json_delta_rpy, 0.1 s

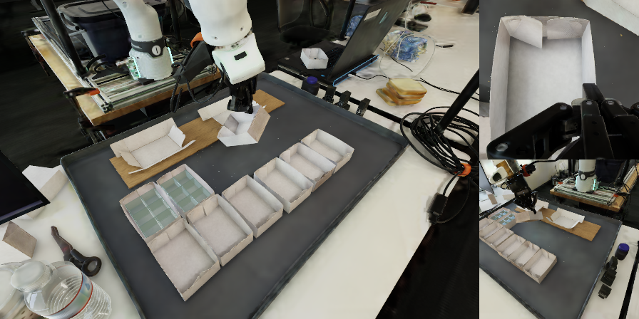R 560 -11 135, -8 34 -94, -39 86 34, 2. Camera 919 -362 469, -52 47 -72, 66 75 1

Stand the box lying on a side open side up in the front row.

{"arm": {"position": {"x": 7.3, "y": -14.0, "z": -1.9}, "rotation": {"roll": -4.8, "pitch": 5.9, "yaw": -3.1}, "grip": 0.00}}
